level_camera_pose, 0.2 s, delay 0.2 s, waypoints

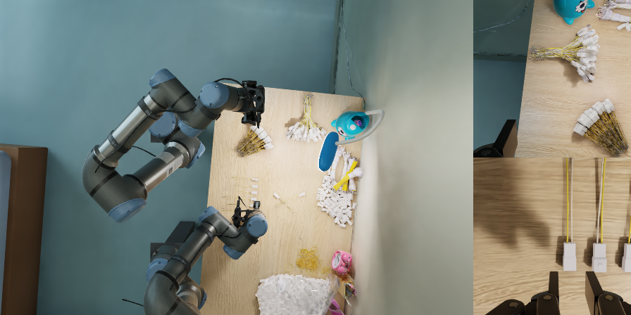R 86 1948 -302, 1 100 0, 9 0 100, 23. L 83 1562 138, 49 87 -2, -2 -1 -100, 87. Camera 1995, 0 100 -3, 100 0 0
R522987175501600500509500600023 L521890285549587498498499400087

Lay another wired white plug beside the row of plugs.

R540983184501600500492500600022
